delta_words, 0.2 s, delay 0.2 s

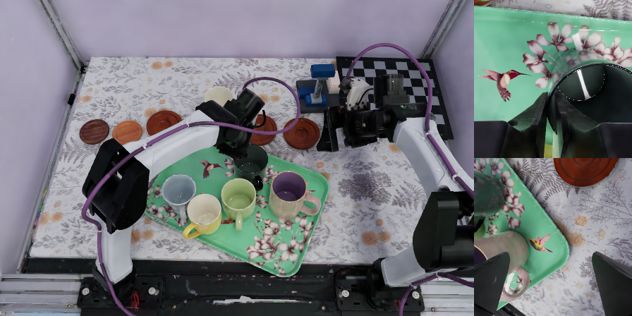R 223 792 510, -50 75 44, 86 33 40, 89. L -19 851 516, 13 90 42, 94 3 -35, 7. Camera 948, -2 86 51, 100 2 0

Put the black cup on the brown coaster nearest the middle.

R right 0 tipaway 0 L right 6 up 18 away 8 tipaway 2 tipright 2 close 7
